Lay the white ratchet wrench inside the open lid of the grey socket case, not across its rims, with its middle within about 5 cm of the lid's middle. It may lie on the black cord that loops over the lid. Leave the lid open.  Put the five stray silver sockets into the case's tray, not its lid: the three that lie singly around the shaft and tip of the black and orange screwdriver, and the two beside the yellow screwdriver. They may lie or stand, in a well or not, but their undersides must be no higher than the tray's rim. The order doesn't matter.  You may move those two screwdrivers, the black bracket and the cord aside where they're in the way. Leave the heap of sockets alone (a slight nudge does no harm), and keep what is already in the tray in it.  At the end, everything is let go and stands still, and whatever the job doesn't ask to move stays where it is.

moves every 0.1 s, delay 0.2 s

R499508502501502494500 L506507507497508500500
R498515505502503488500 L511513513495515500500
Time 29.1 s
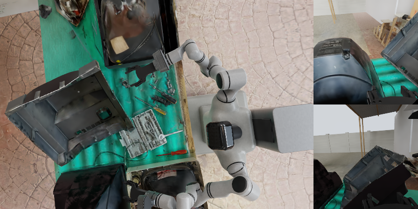C586 R463787300412527462461502592062e567805318 L458791165421561502504502600062e544789163

R499516505505503487500 L514517515495516500500
R500516505505503487500 L514516515495517500500
R501516504504503488500 L514517515495517499500e517508486
R502516505504503487500 L514516514495517500500e516506485
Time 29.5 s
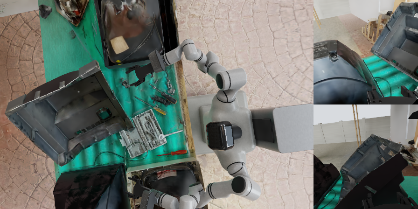C586 R463793301415540466465506594062e563802322 L462795169422561512522509597062e547792161

R504517503504503487500 L514515513495517500500
R504516503504503487500 L514516514495516500500
R507517502504504487500 L513516514494517500500
R508515502504504487500 L514516514495517499500
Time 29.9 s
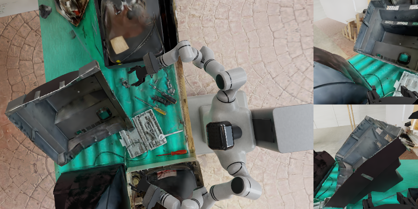C586 R464801303425560473472509596062e555796328 L469803177428563529549517585062e554795156

R509516501504503487500 L514515514495517500500
R510516501504503487500 L514516515494517500500
R512516500504503487500 L514516514495516500500
R512516499504503487500 L513515514495517500500
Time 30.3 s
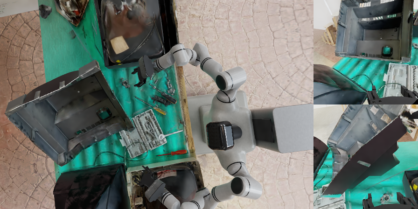C586 R468809303437575480480509597062e547791330 L475809184438567541570524567062e557796153

R514516498503503487500e489484508 L513515514494517499500
R516515498503503487500e491483510 L514514514494517500500
R516514499504503488500 L514515515495517500500
R517515497503503488500 L514516515495517499500
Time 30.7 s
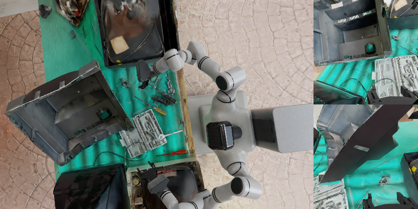C586 R474817302453587486487509599062e541786331 L480816190449570550585530544062e558796152

R517515496503503489500e492488504 L514515515494517500500
R518515495503503489500e494486506 L514514515494517500500
R518512497503502489500 L515515514494517499500
R518512496502502489500 L514515514494517500500
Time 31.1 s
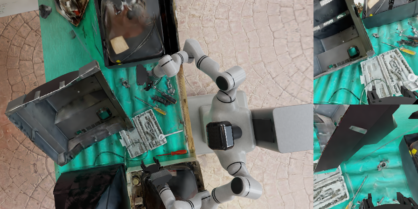C586 R482823301468595492494506600062e537781331 L487823197463575555593533518062e557795151

R519513494502502490500 L514515515494517500500
R520514493502502490500e495491503 L514515515494517500500
R511508495501501494500e498486510 L508508510497510500500
R508504499501501496500 L507507508498509499500
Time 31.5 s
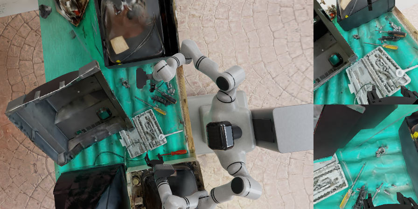C586 R490829299484599496498503600062e534779330 L493830202477580555594533491062e554793152

R511506498502502495500 L509509509496512500500
R513508496501501494500 L509508510496510500500
R507504496500500496500e498487507 L505505506498505500500
R506503497501500497500e498483510 L504505504499505500500
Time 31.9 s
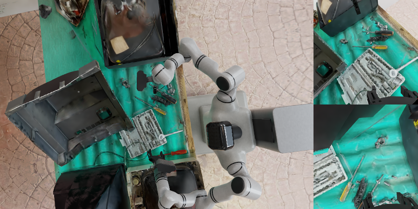C586 R495832298491600499501501600062e533776331 L496833206486583554591532474062e552792153

R504502500501501498500 L505505504498506500500
R505503499500501498500 L504504506498505499500
R505503498500501497500e498490504 L504504505498505499500
R507504497501500497500e498488505 L504505504498506500500
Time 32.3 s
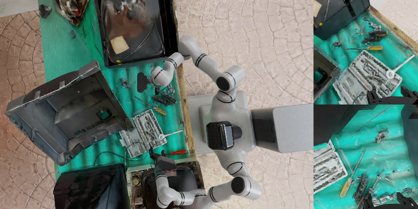C586 R498834297496600499502501600062e532773333 L498835208490584553589531466062e551792154

R504502499501500498500 L504505504498505500500
R504502499 L504504504499504500500
R502501499 L502502503
Re499495502
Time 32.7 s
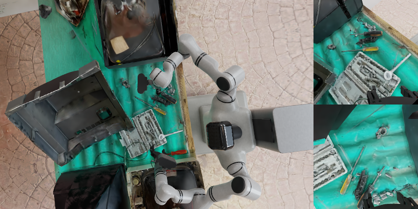C586 R500835296500600500503500600062e531770334 L500837210494586551586530459062e549791155

Re499495502
hold
hold
hold
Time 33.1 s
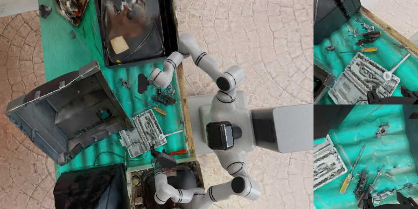C586 R501836296500600500503500600062e532769335 L500838210495586551586530458062e549791156

R496508508500504500474 L505507505497508500466
R492517516500508500474 L511514510495515500466
R492521522501509499484 L512515512494517500479
R493522520500509499500 L512516512494517500500
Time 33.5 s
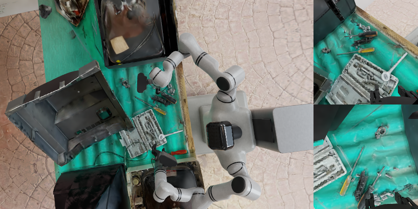C586 R500836297500600500504500600053e532769335 L501839211498587550583529453050e548790156

R492522520500509500500 L511515513494517500500
R493521520500509500500 L511515512494517500500
R492521519500509500500 L511515512495517501500
R492522520500509500500 L512516512495517501500
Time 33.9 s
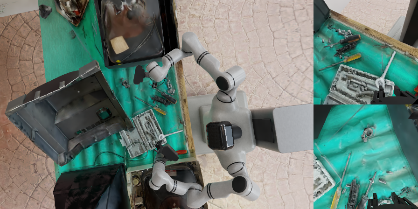C586 R495846307500600500519500598037e536773337 L507847216511591539566523428029e543788162

R493520518500508500500 L511515512495516500500
R495516515500506499500 L509512511495513500500
R496513512500505499500 L507509509496510500500
R498508507500503500500 L504504505498506500500e494493502
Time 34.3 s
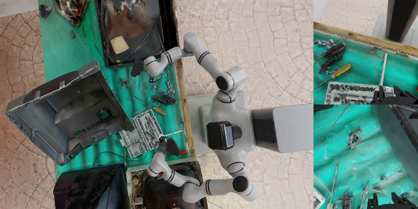C586 R492854314500600500531500595037e539775338 L512854220519594528546517413029e540787169

R498507505500502500500 L502504503498505500500e495493500
R498508506500503500500 L500504502498505501500
R498507506 L503504504499505501500
R498506505500502500500 L503504503499505500500
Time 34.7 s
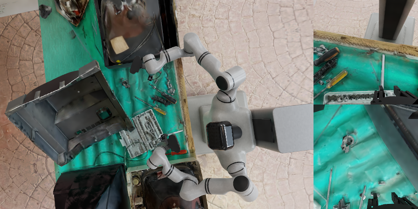C586 R491857318501600500536500593037e539776337 L514856222522595523537513408029e537784172

R498506506500503500500 L502504502498504500500
R498506506 L502504503498504500500
R499506505500502500500 L503504504499504500500e495494502
R500504503 L502503503e496493499
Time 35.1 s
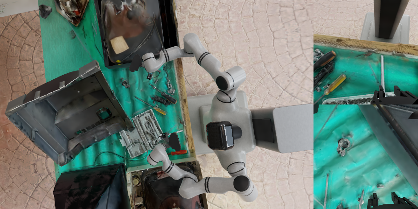C586 R489860320500600500539500592037e539776337 L516858224523595519530511405029e536784174

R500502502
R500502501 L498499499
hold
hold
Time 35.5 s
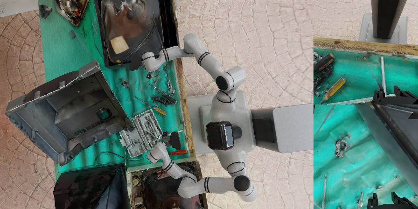C586 R489861321500600500540500592037e539777337 L517859225524595518527511404029e536783175

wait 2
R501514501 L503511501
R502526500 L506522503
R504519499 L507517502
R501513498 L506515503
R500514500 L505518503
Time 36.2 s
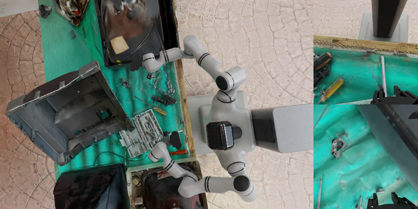C586 R490867321500600500540500592037e540779335 L517864225523596518528511405029e537784175

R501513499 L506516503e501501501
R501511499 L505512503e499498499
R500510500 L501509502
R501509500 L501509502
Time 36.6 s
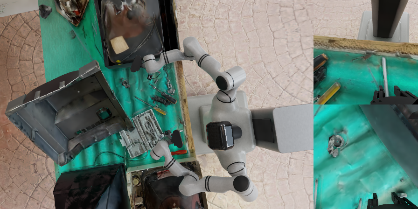C586 R490872321500600500540500592037e540781334 L520870226524596518527511404029e538786176

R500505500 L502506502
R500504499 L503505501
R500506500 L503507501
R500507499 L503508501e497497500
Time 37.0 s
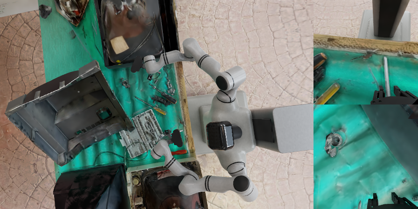C586 R490875321500600500540500592037e540783333 L520873227523596518528511405029e538786176

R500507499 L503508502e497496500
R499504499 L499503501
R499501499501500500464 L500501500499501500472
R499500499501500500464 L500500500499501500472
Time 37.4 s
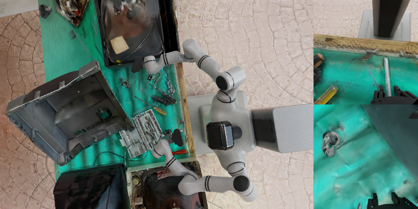C586 R490878321500600500540500591037e540783332 L521876227524596518528511405029e538786176

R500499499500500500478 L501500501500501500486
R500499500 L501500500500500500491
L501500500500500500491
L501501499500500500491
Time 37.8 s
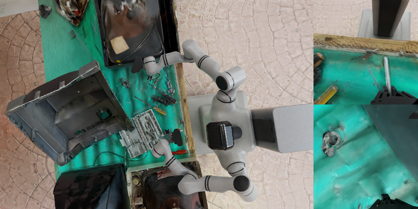C586 R490878321501600500540499591000e540784332 L520876227523596517527510404011e537786176

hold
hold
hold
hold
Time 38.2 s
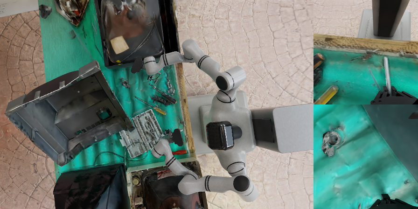C586 R490878321500600500540499591000e539783332 L521876227523596517527511404011e538785176

hold
R501490500501494498529 L500485500500498500491
R501481501502488497529 L500469500500497500491
R499482501502485497522 L493467500501490501491
R502488503503485496505 L488471498501483501491
R503491504503485496500 L483482496502482501491
R503492503503485496500 L480490496502482502491
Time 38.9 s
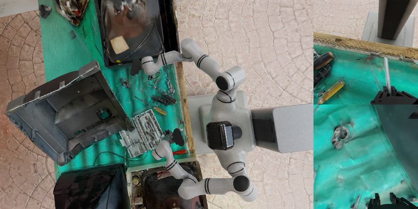C586 R491872321505600503524496597029e537780332 L520865228521596520539511408011e537784171

R503494504503486496500 L477495497502481502491
R502495503503485496500 L476498498502482502491
R503495504503485496500 L475499497502481501491
R503494503502485497500 L476499498502481501491
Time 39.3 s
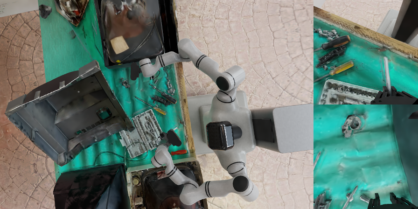C586 R492869323510599509502491600029e534778331 L512861226513595527562513423011e538784166

R503495503503485497500 L475499498502481502491
R503496503503485496500 L476498499502482502491
R502496503503485496500 L476498498502482502491
R502496504503485496500 L476499498502481502491
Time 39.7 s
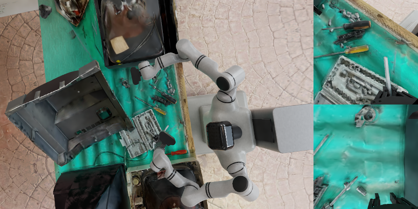C586 R494867324512598515479488597029e532776331 L503861225504595531581515444011e539785164

R502496504503485496500 L475499498502481501491
R502496504503485497500 L475498499502482501491
R502497504503485497500 L476498500502482502491
R502497505503485496500 L476498500502482502491
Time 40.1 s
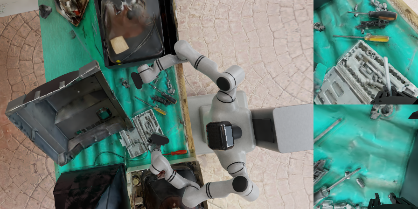C586 R496866325514597521457487589029e530775329 L493862223494594533594517470011e540786164

R502497504503485496500 L477498500502482502491
R501497503503485497500 L476498499502482502491
R502497504503484497500 L476497500502483502491
R502497505504484496500 L476498499501482502491
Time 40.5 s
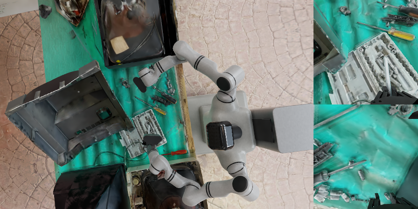C586 R497865327514595528438487577029e529774329 L483862222483593531598519498011e540786165

R502498505504485496500 L476497501502482502491
R501498503503485497500e501503499 L476497501502483502491e494495507
R502498502502485497500 L475497501502482502491e493493508
R504499503503485496500 L474496500502482502491
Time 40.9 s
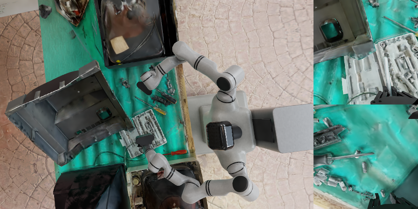C586 R498864329512593536421487560029e529773329 L474862220474593527595520525011e540786168

R504499504503485496500 L475500500501483502491
R502499504503485496500 L477503501501483502491
R501499504502492498500 L486500504501491502491
R501499503502493499500 L492504505501496502491
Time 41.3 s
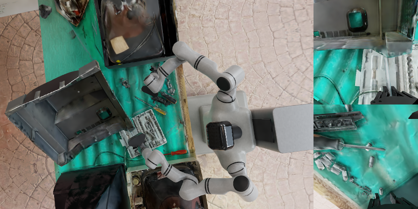C586 R499863329509591541409491540029e530774329 L464863218466592519583520552011e537784173

R501499503502491498500 L492510503501496501491
R502500503502492497500 L494511502501496501491
R500499503502494499500 L494506505501497501491e497496503
R499499501501494499500 L496505504e496495501
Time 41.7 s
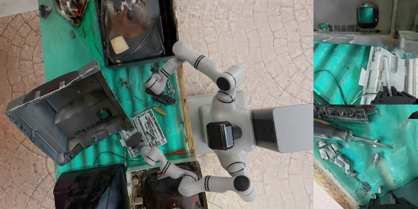C586 R500863330507590543405493530029e530774330 L461866218464592516579521558011e537784176

R500499502501494499500 L495502503
R501500502501494499500 L497503502
R501500502501494498500 L499505503
R500500503502494498500 L498506503
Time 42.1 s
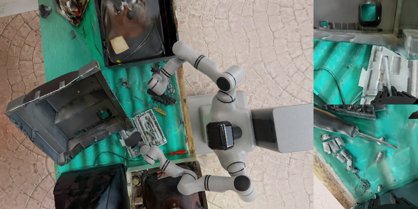C586 R501863331505589546402494521029e530773330 L460869218463591516577521561011e536783178

R500500502501496499500 L498503503
R499500500 L498499504501500501514
L498498504501500501511
L499498503501501501507
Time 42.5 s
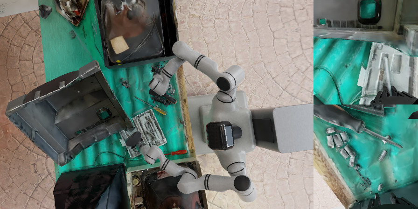C586 R501863331504588547401496515029e530773330 L460872218463592516577521561012e536784179

L499499502
hold
L499499501
L499498502
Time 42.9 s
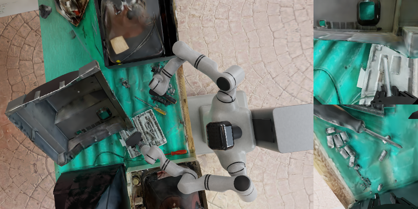C586 R501863331504588547401496515029e530773330 L460872219462591516577521560021e536784179

hold
hold
hold
hold
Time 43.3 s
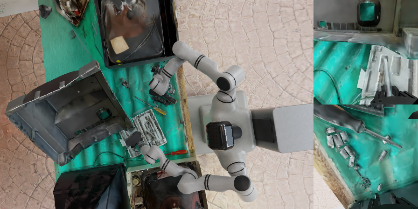C586 R501863331504588547401496514029e530773331 L460871219462591517577521560021e536784178

R500509506498497499500 L506487498
R500519513496495498500 L511474495
R501519516497497498500 L511471484
R501517512498498499500 L509472477
R500511506 L505482482
R501508503 L503484481
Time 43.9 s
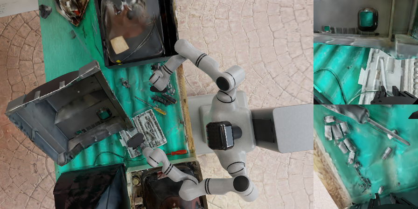C586 R501868335503590544400499509029e533774333 L463862218462591518577521560021e537784171

R500509501 L505479478
R501507501 L503482478
R501507501 L503483478
R501509502 L505478476
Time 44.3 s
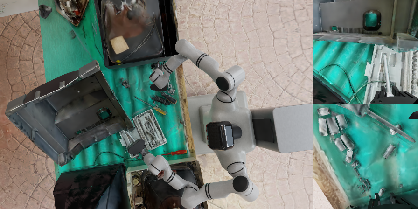C586 R501872338503590543400499508029e534775334 L465853211462591518577521560021e538782163

R502507502 L502482479
R501507501 L503483478
R501509502 L505478477
R501507501 L503482479
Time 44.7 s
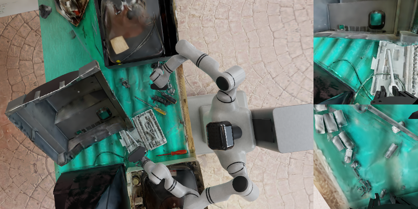C586 R501875339503590543400499508029e535776333 L466845203462591517577521560021e539779156

R501503499 L503483480
R500501498 L504481480
R500501498 L503482479
L503491488
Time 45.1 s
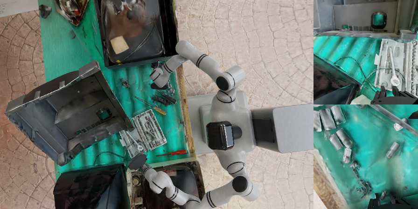C586 R501877340503590543400499508029e535777333 L468836194462591518577521560021e540775150

R500501499499500500472 L502493491
R500501499499500500472 L503491491
R501501500500500500484 L502491489
R500500500500500500490 L502493491
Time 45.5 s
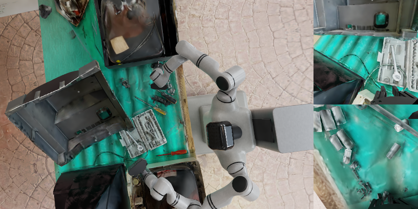C586 R501878340503590543400499508014e535777333 L469831189462591517577521560021e541773146

R500500500500500500490 L502495493
R500501500500500499490 L502495495
L502496494
L502495494
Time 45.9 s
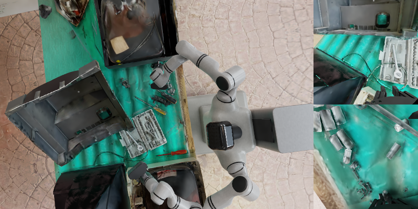C586 R501878340503590543400500508011e535777333 L469828186462591517577521560021e541771144

L502496495
L501498497
hold
hold
